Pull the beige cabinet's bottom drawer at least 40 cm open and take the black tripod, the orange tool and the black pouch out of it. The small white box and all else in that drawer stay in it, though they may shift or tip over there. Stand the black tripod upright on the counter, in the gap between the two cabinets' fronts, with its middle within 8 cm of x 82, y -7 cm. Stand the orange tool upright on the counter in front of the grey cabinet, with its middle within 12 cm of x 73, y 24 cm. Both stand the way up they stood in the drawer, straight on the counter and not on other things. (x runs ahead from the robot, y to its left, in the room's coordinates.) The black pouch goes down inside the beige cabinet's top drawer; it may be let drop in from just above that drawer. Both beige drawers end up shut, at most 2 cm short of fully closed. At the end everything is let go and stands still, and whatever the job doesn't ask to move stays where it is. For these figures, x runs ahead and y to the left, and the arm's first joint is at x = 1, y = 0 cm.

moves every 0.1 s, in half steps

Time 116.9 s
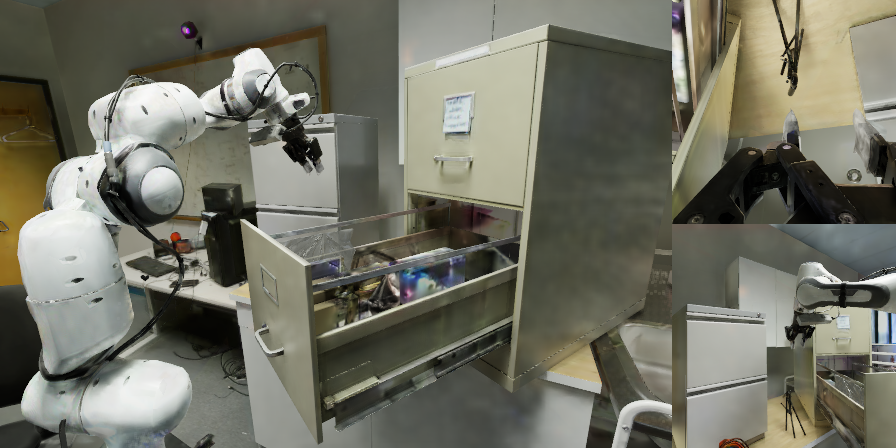C514 R488520493546584529432512572040e413511374

R629442409461454441500
R628448405456456444500
R628450400451460444500
R629454399446462446500
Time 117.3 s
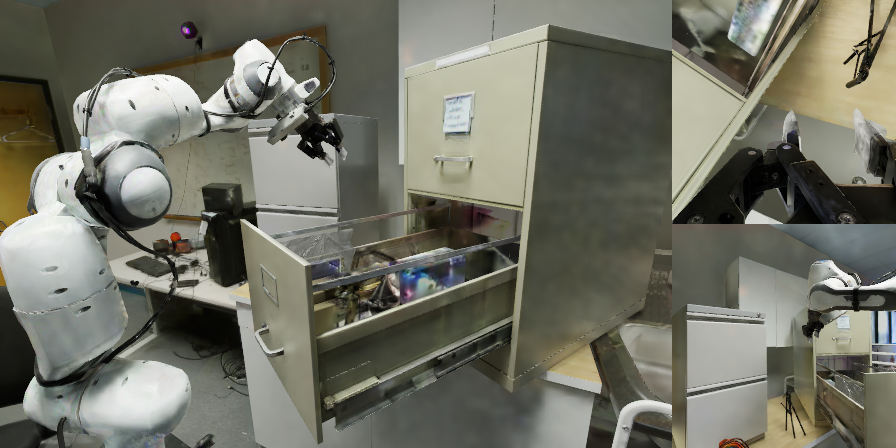C514 R506512477562575523427545552040e412510367

R627454398443464449500
R626456400438466451500
R628458400434468454500
R632462402431472457500
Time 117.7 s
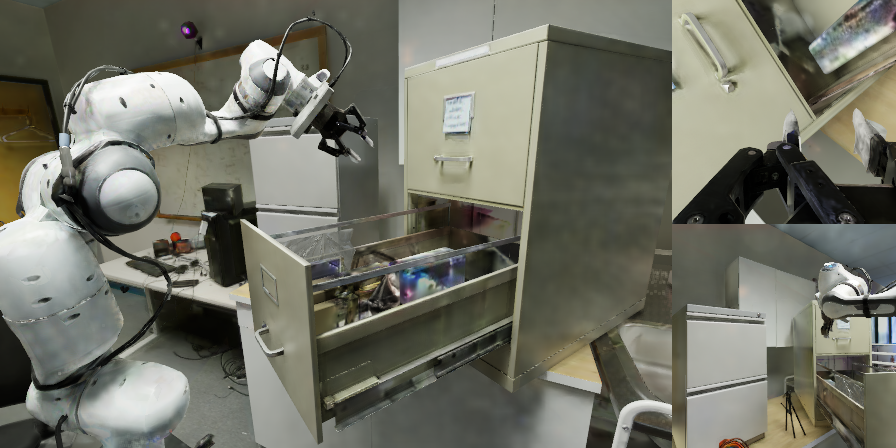C514 R523506461576564512435572523040e412510362

R637464406430474459500
R646480416434474465500
R653494423439474469500
R643508445452478474500
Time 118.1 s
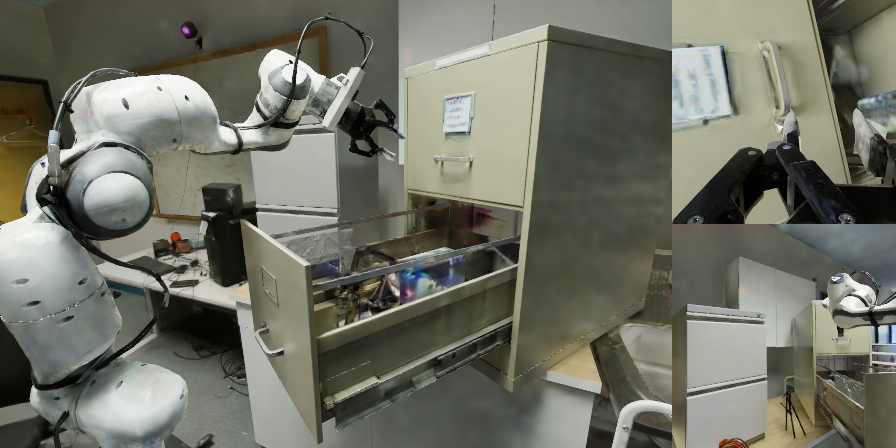C514 R543505447584554504446584492040e414510360

R633518465463482479500
R608518487474488485500
R591516500479492487500
R576510509485494490500
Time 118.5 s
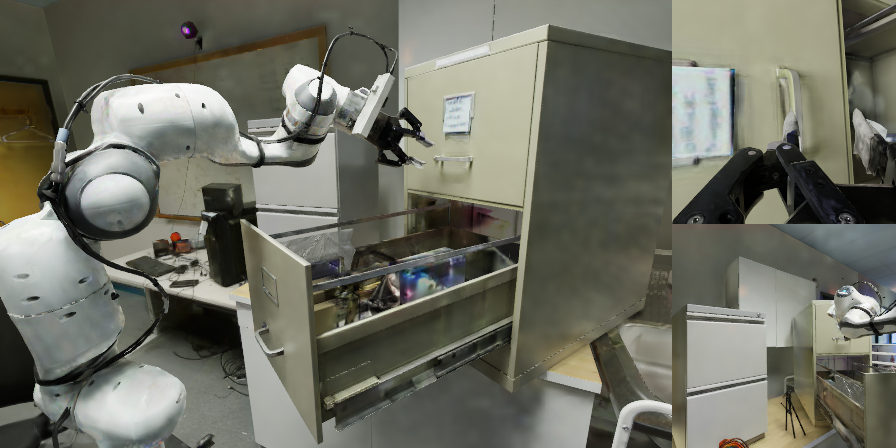C514 R557510442586550503451585480040e416510362

R568506512488496491500
R565502511492498493500
R563500510494498493500
R560496511494498493500
